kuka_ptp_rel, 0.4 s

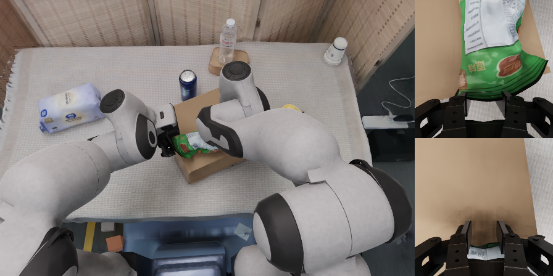R joints -1 -4 14 -145 -4 140 50, 441 -159 154, 0 -7 -100, -98 -20 1, 30. L joints -12 -11 -12 -155 -42 149 43, 386 41 162, 6 -35 -93, -98 -21 2, 30. Camera -17 -47 1121, 40 -2 -92, -2 -100 2

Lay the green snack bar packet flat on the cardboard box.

R: PTP_REL {A1 -0.20, A2 1.29, A3 -0.03, A4 -0.39, A5 -0.69, A6 1.62, A7 0.41}
R: GRIP(30.0)
L: PTP_REL {A1 -0.48, A2 1.67, A3 -0.01, A4 0.09, A5 -1.51, A6 1.53, A7 1.46}
L: GRIP(30.3)
